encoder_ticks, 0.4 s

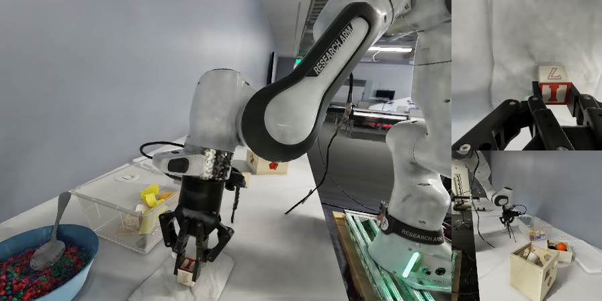R joints 16 13 16 -128 18 151 -71, 486 333 36, 3 28 -96, -100 5 -2, 30. Camera 365 617 354, 23 -93 -30, -96 -26 8
2225,2198,2232,591,2250,3761,1245,30

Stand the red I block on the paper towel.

2228,2195,2230,589,2251,3761,1244,5
